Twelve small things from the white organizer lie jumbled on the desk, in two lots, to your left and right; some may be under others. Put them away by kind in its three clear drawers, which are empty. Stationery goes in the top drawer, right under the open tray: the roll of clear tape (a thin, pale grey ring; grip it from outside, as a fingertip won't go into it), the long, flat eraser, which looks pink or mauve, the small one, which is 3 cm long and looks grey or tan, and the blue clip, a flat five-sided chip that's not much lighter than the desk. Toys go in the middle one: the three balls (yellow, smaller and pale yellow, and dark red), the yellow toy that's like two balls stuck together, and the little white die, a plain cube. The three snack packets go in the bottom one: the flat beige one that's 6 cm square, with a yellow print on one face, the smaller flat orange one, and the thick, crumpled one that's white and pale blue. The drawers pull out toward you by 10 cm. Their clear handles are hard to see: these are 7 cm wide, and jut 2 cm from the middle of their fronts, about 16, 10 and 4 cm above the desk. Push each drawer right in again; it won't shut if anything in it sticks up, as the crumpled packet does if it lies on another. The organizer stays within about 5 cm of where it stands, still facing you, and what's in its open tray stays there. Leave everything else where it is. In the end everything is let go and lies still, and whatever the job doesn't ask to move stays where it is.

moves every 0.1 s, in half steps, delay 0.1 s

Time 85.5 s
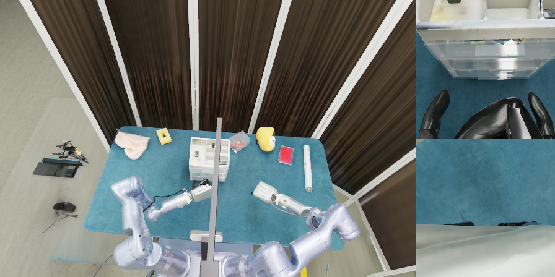C555 R574798369499600500416499554030e615699307 L498791385504575566600498496090e428718351

L451490480453488497500
L455490491453488500500
L457492492452488498500
L457492492452490498500
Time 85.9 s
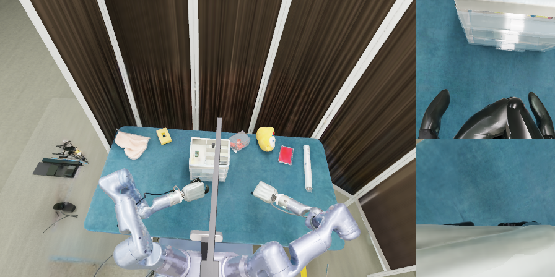C555 R574798369499600500416499554030e615699307 L490790381503593537600495505090e423705350

L458490494453490500500
L458490494453490500500
L458490494453490500500
L456492497460492500500
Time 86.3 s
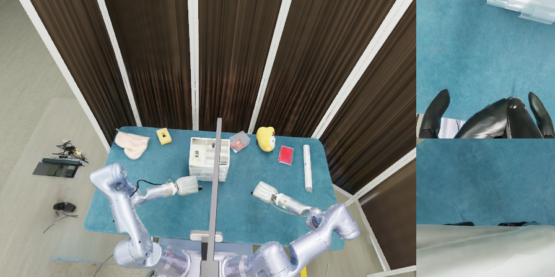C555 R574798369499600500416499554030e615699307 L482789378505600499599496516090e422690348

L456492497465494502500
L461496496476498501500
L469496500492500501500
L484498500
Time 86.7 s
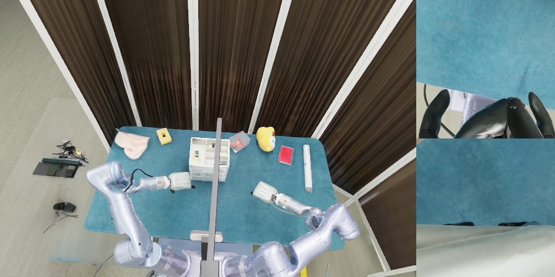C555 R574798369499600500416499554030e615699307 L474788377506597476598499521090e423683346

L493498502
hold
hold
hold
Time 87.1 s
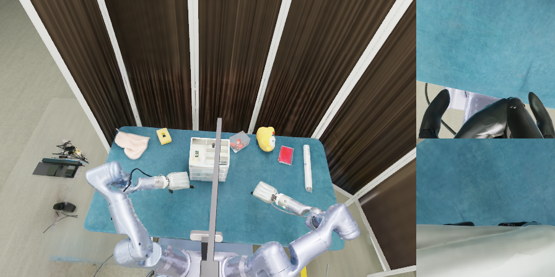C555 R574798369499600500416499554030e615699307 L473788377506597475598500521090e422683346

hold
hold
hold
hold
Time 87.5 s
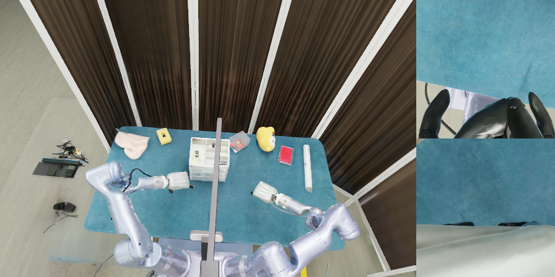C555 R574798369499600500416499554030e615699307 L472788377506597475598500522090e422683346

hold
hold
hold
hold
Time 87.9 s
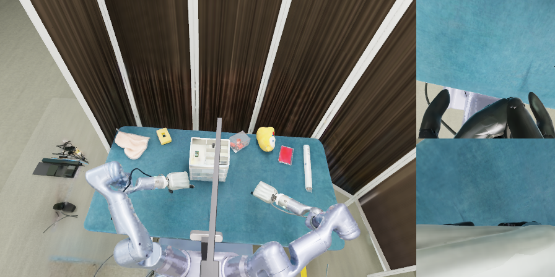C555 R574798369499600500416499554030e615699307 L472788377506597475598500522090e422683346

hold
hold
hold
hold
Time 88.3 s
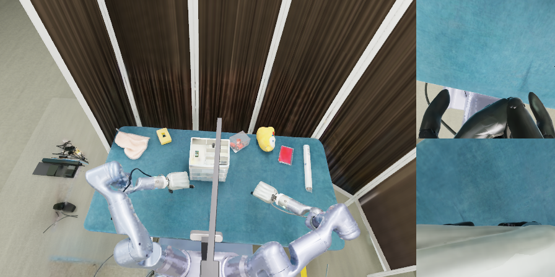C555 R574798369499600500416499554030e615699307 L472788377506597475598500522090e422683346

done
